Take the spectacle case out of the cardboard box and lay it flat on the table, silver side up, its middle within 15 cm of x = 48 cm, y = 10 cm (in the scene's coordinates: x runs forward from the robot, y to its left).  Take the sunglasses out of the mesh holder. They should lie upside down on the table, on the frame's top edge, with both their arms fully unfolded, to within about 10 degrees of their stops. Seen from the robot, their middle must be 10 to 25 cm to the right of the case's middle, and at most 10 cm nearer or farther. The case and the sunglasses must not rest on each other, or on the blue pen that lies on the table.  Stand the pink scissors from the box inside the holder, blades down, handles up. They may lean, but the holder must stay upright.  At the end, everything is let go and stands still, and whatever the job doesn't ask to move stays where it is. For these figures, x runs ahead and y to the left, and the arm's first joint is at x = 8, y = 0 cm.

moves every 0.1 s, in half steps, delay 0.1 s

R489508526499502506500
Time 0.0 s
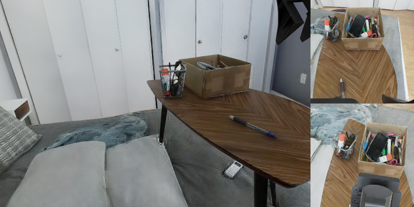C523 R580520379476566571595501531073

R479514551498506511500
R469526571494508515500
R463540573488508517500
R461540575487510520500
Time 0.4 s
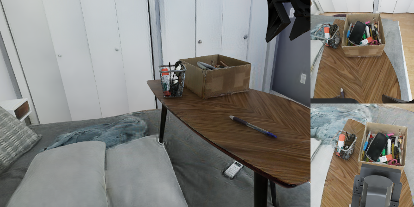C523 R577521388475563573596505529073

R471528555490508517500
R472526556490510517500
R470526563492510519500
R466532578493510520500
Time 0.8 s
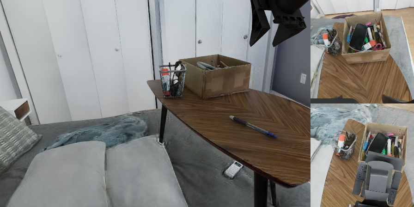C523 R572524398473563573596513525073

R477536555489508516500
R478538554488510517500
R474532565490510517500
R469534579490512520500
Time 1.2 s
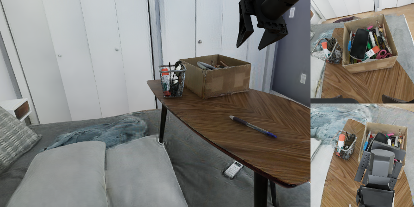C523 R567527409471562573596520521073

R478536560489510516500
R478540557489510516500
R477536565492510519500
R472536579491510522500
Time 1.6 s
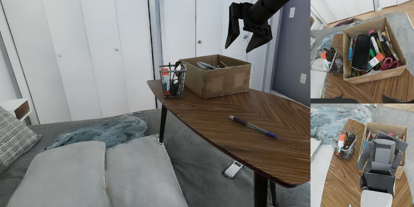C523 R562530420470561573595527516073

R479540559489510516500
R478544557488510517500
R474542565489510518500
R472542569489510518500
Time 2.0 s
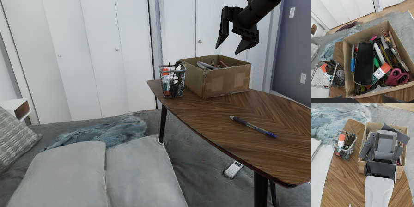C523 R557532431468559574593535512073

R478548554486508515500
R484550542485508514500
R486544538487506512500
R489542536488506511500
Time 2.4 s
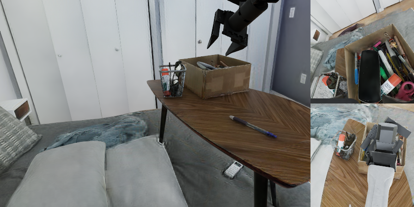C523 R553534440466558574590542508073

R493542528489506508500
R497544522488504507500
R499544516489504506500
R499544516489504506500
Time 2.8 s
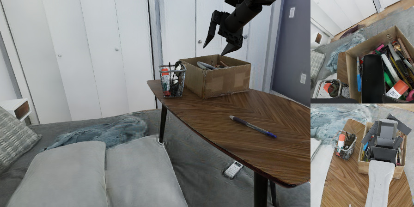C523 R551534445465557575589546506073

R499544516488504504500
R499542518489504506500
R500546517489504506500
R501546512490502503500
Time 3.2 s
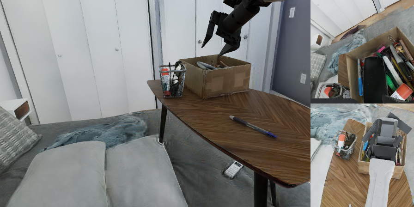C523 R550535447465556575588548505073

R505544506488502501500
R505542504488502501500
R507540502490502500500
R507540502490502500500
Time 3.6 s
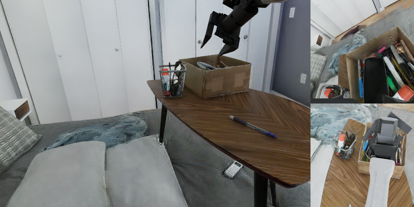C523 R549535448465556575587548504073

R506544501490500500500
R506538501491500502500
R506526501493500500500
R502514499
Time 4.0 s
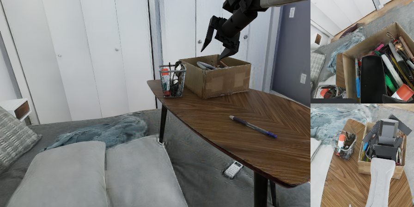C523 R550539449465559573587548502073

hold
R497494500
R497492500
R498492501
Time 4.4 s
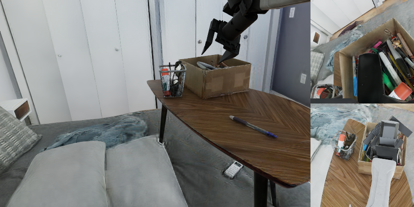C523 R550541448465560572587548501073

R498492501
R498494501
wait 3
R498514507501502494500
R498528517502502489500
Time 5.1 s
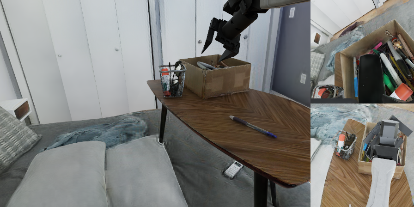C523 R550540449465560572587549502073

R498542524502504483500
R502554526501504479500
R505548516501504482500
R500540513502502483500
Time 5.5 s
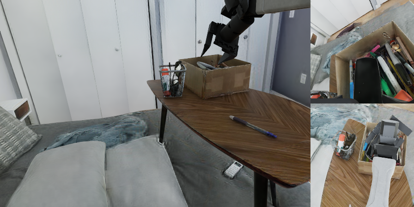C523 R551545453469561573589545500073

R496528511504502485500
R494524512504500485500
R494528509503500488500
R495528506502500489500
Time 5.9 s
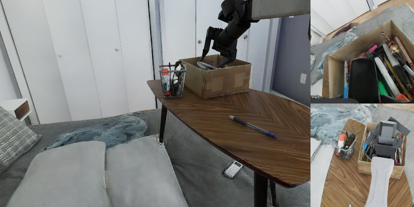C523 R551549454472561574591541500073

R495528504501500492500
R494528505501500492500
R492528503501500494500
R491532502501500494500
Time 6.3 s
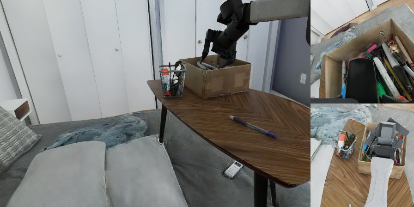C523 R551551455473562574592540500073

R493528500500500493500
R494532495497500492500
R495532494497500492500
R495530494497500492500
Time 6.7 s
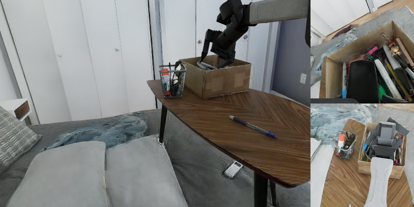C523 R550550456473560575591541501073

R497530492497500492500
R497530492497500492500
R497528492495500494500
R499516496
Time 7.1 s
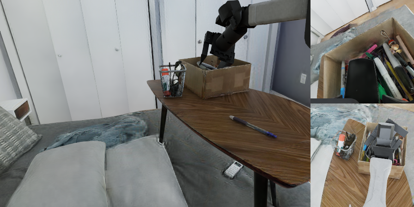C523 R550553456474561575592539500073

R502508499
R504506499
R502502499
hold
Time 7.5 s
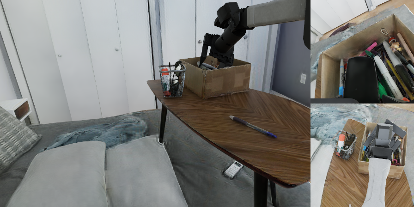C523 R550554455475562574593538500073

hold
hold
hold
hold
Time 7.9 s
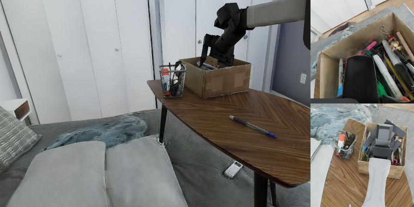C523 R550555455475563574593537500073

R501496502
R501496502501500502479
R501496502501500502479
R501498502501500502489
R501496502501500502491
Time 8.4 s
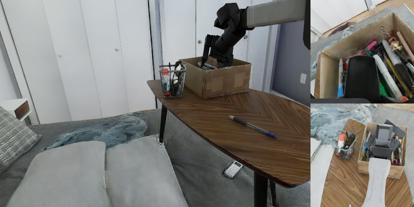C523 R550555455475563574593537500062

R500498500500500500491
R500498500500500500491
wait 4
R498490501503500500490
R498482501
R500476500504500502490
R501468502507500502490
R500450500510500503490
R500434500511500504490
R500416497514500505490
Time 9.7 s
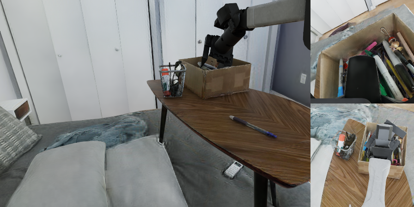C523 R550555456475562574593538500062

R499396498516500505490
R500386497518500507490
R500376500520500507490
R498376501520500507490
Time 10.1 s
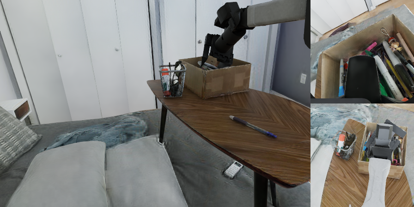C523 R550553455475562575593538500062

R498382501520500507490
R500390503519500506490
R500394503518500507490
R500396503518500507490
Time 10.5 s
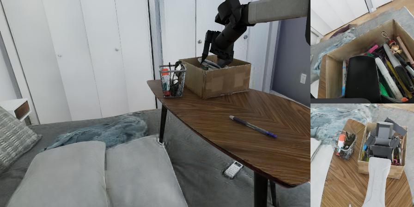C523 R550551455474561575593538501062

R498398504519500506490
R498404501518500507490
R498404501516500505490
R498412501516500505490
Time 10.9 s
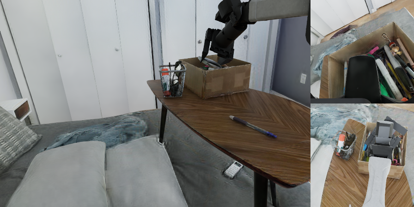C523 R550548455474560576592538501062

R500432503514500505490
R501464502507500502490
hold
R498522501
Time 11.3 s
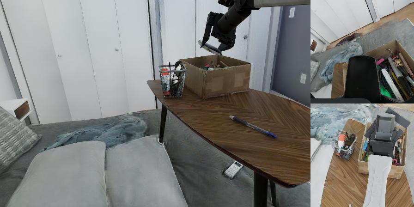C523 R549534456473552581591541505062

R499528498
R500526500
R500526500
R500526500
R498524501
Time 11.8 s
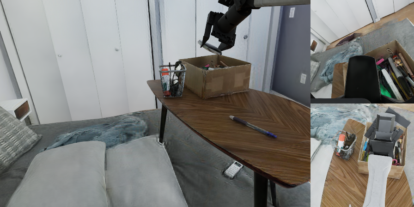C523 R550534455473552581591541505062

R500522500
R500522500
R500522500
R500520500
R500518500
R500510500
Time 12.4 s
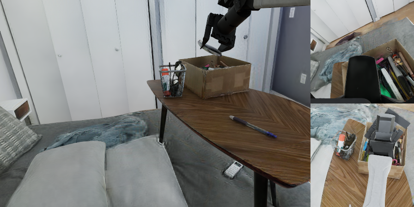C523 R549536456473553580591540504062

R500504500
hold
hold
hold
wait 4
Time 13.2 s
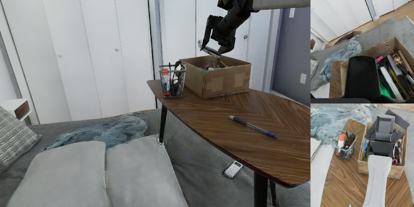C523 R550538456473554580592540504062

R500496500
R500496500
R502494486498500501490
R504492472495502504490
R507490457492502506490
R508458451496502508490
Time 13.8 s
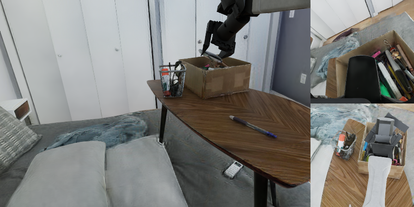C523 R550544453474559576592539501062

R508422444501504512490
R506404435502504516490
R508412421496504515490
R505430421495504516490
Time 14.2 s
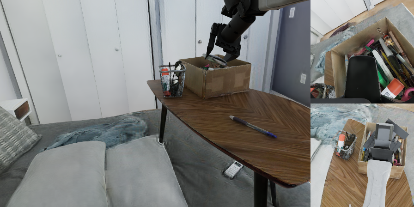C523 R552543445475563573591540497062

R506444412490506517490
R506454405486506518490
R505452401486506518490
R501450422492504516490
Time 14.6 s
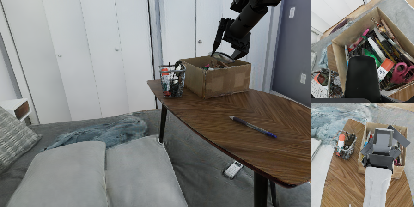C523 R555540432474568569589544490062

R497448420490504517490
R494456412486504518490
R494462409483504518490
R482466410480506523490
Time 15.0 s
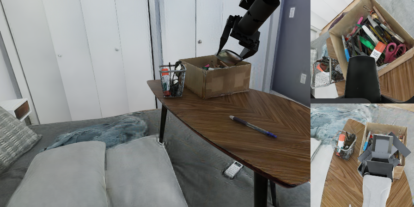C523 R557537421473573563587547483062

R474470407472508526490
R462478413465510529490
R450484425461512532490
R441486439461514535490
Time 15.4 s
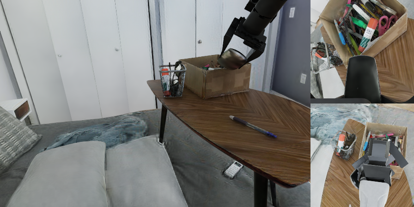C523 R554538408470581550581549469062

R435486451462514536490
R431492459461516535490
R430502460457516535490
R433508461453514533490
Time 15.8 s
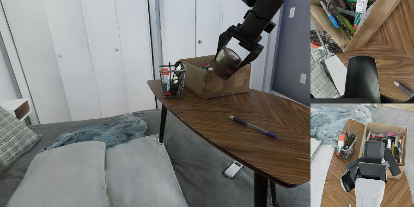C523 R547539400462586535572551453062

R436506466453514533490
R441502472454516535490
R442498473454516535490
R446498478453514533490
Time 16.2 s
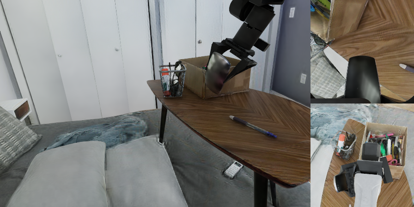C523 R540544395453587517561546435062

R448498481453514533490
R453498488453514533490
R458498491450514533490
R462496499451514535490
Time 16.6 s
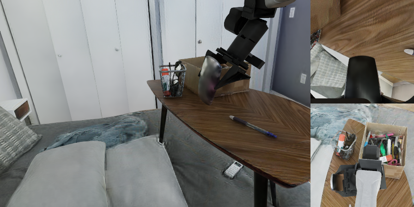C523 R534548393443582500550535421062

R465494504451516535490
R477486503465512527490
R483484508467512525490
R487482512470512523490
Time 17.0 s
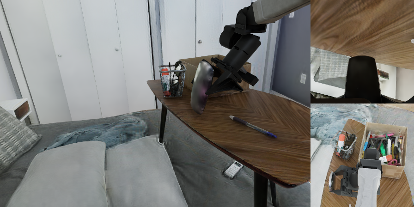C523 R528551392434573486542521412062

R488486514470512523490
R490492510469512521490
R490492510469510521490
R490490510467510523490
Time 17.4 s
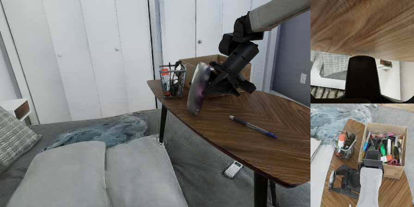C523 R526553394427565479537512408062

R491486512473510521490
R496484508482508516490
R499480508490506510490
R502478509494504509490
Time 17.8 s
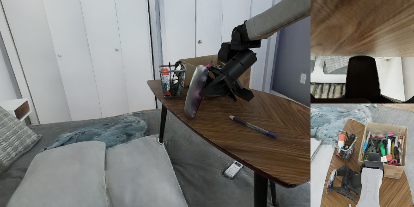C523 R525554394423558474533503406062

R503482508496504508490
R503484508498504507490
R505486506496504505490
R504488505
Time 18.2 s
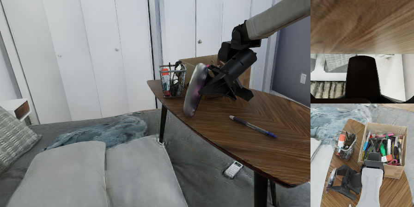C523 R525553394422557474532502405062

R502492503
R500494500
R500496500
hold
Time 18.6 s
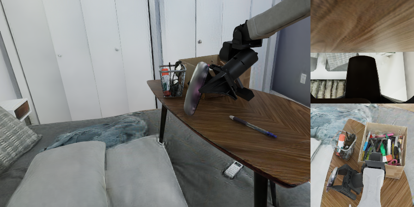C523 R525552395421555475531501405062

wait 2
R506510501502500496506
R512524503504500492500
R522534506506500485500
R530542507507500477500
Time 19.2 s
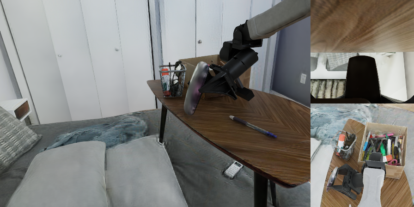C523 R526552396421556475531502405062

R536548508508500471500
R539550508510498467500
R537552509512498466500
R540562513514498459500
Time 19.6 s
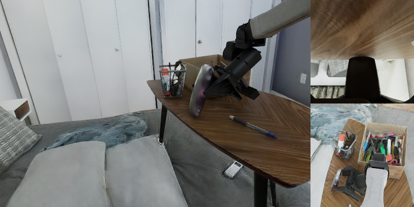C523 R529555397425562477530501405063

R543570510515498456500
R546580511517498452500
R539574505513498458500
R534572502511498462500
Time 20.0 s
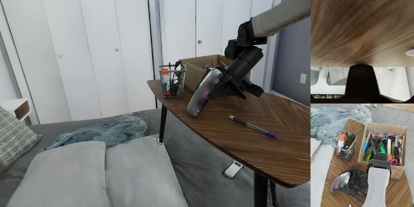C523 R533559399432570481529503404063

R530566500509498466500
R529566498506496465500
R529564495505498466500
R529568495506498465500
